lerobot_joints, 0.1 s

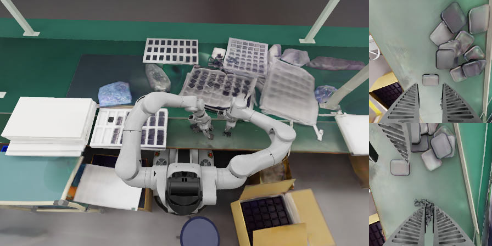R joints 3 -68 -102 -117 16 -60 64, 452 -307 43, 0 0 -100, 97 -24 0, 16. L joints -25 -2 130 -84 98 -24 31, 411 -182 55, -11 -36 -93, 96 -28 0, 52. Camera -181 7 1311, 47 -1 -88, 1 -100 1
{"right_j1.pos": 3.3, "right_j2.pos": -68.4, "right_j3.pos": -102.4, "right_j4.pos": -117.0, "right_j5.pos": 15.7, "right_j6.pos": -60.3, "right_j7.pos": 63.6, "right_grip.pos": 13, "left_j1.pos": -24.7, "left_j2.pos": -2.1, "left_j3.pos": 129.5, "left_j4.pos": -84.5, "left_j5.pos": 98.0, "left_j6.pos": -23.8, "left_j7.pos": 31.3, "left_grip.pos": 43}

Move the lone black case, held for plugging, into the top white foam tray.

{"right_j1.pos": 3.3, "right_j2.pos": -68.4, "right_j3.pos": -102.4, "right_j4.pos": -117.0, "right_j5.pos": 15.7, "right_j6.pos": -60.3, "right_j7.pos": 63.6, "right_grip.pos": 14, "left_j1.pos": -23.9, "left_j2.pos": -2.7, "left_j3.pos": 129.7, "left_j4.pos": -83.7, "left_j5.pos": 98.1, "left_j6.pos": -23.8, "left_j7.pos": 30.9, "left_grip.pos": 43}
